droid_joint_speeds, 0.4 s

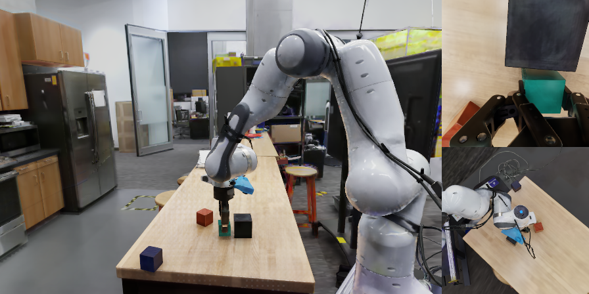R joints -8 19 1 -133 2 153 -54, 509 -72 36, -2 0 -100, -70 72 2, 45. Camera -75 641 529, 63 -75 -20, -77 -64 0

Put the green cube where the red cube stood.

[0.00, 0.00, 0.00, 0.00, 0.00, 0.01, 0.00, 0.94]
